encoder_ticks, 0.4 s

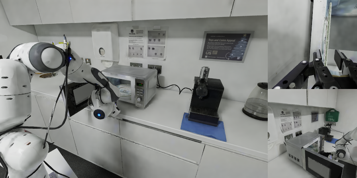R joints 24 17 -11 -132 154 130 -73, 647 208 60, 82 52 -22, 19 12 97, 31. Camera 38 -539 580, 67 61 -42, 67 -74 -1
2316,2245,1925,549,3803,3527,1215,31

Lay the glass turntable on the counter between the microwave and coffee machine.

2319,2268,1930,586,3808,3542,1221,32
